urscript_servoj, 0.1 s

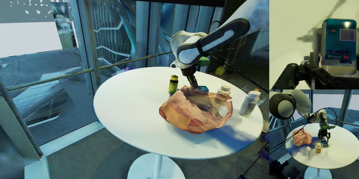R joints -4 52 4 -73 -27 106 -41, 675 -96 22, -26 -35 -90, -79 61 -1, 72. Camera 281 567 404, 75 -45 -48, -53 -85 -2
servoj([-0.0680, 0.9039, 0.0775, -1.2768, -0.4703, 1.8441, -0.7153])
rq_move(47)

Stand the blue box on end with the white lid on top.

servoj([-0.0718, 0.9087, 0.0754, -1.2646, -0.4646, 1.8241, -0.7013])
rq_move(46)
